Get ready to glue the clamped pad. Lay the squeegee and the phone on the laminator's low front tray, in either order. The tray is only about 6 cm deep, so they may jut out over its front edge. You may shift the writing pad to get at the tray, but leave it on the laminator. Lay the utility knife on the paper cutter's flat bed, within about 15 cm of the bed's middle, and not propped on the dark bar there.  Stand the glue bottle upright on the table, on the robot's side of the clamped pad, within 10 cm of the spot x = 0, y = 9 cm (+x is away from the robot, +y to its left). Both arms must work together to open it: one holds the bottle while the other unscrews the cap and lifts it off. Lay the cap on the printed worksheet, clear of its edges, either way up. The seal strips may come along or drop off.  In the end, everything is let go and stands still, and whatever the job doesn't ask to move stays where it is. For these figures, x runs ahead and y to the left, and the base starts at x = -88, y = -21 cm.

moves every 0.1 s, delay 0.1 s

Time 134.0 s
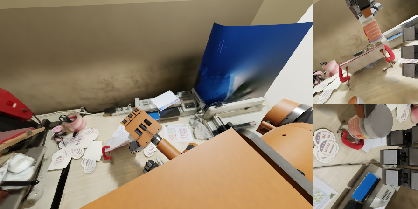C548 R471642309501600502494502400044e589623228 L470673262415501553551472581093e389633194 E475548

R499534454e502468459
R500530449502498498500e502466462
R497523446501496500500e501468468
R497515453500496500500e500474476
R498507470e500483486
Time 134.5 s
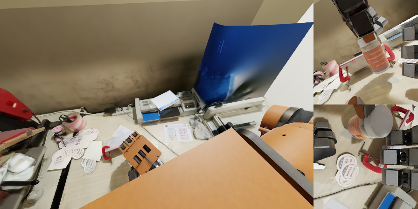C548 R470656284501600500497500400044e590610212 L470673262415501553551472581093e389633194 E475548

R499502488e500493495
R500500498
hold
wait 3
R500504500
R500508499
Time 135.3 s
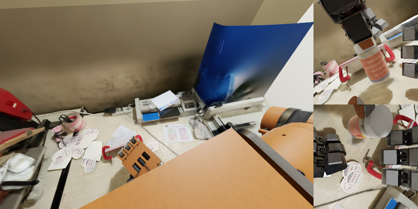C548 R470657281501600500497500400044e590607210 L470673262415501553551472581093e389633194 E475548

R500508500501500501500
R500507500e504507506
R500506501e504508507
R500505500
R500505500
